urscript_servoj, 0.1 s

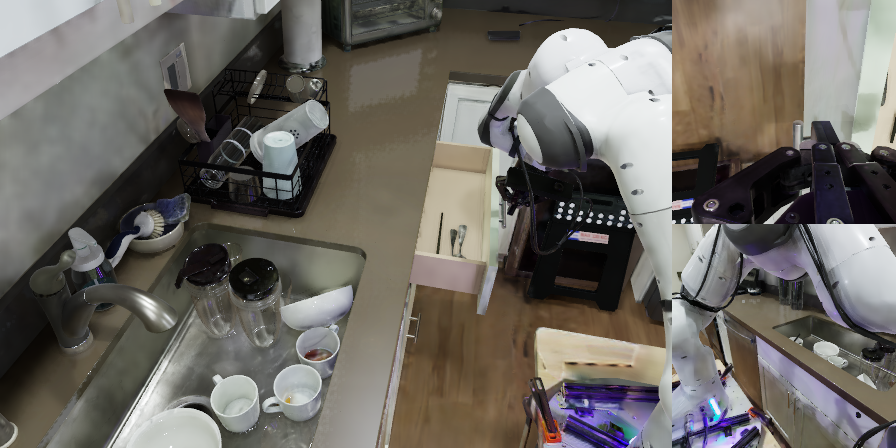R joints -41 45 -36 -105 54 143 -16, 187 -644 -36, 14 -14 -98, 99 -3 14, 1. Camera 355 447 764, 18 -75 -64, -97 -24 0
servoj([-0.7146, 0.7812, -0.6264, -1.8314, 0.9360, 2.4978, -0.2870])
rq_move(252)

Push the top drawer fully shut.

servoj([-0.7224, 0.7959, -0.5674, -1.8668, 1.0059, 2.5828, -0.3631])
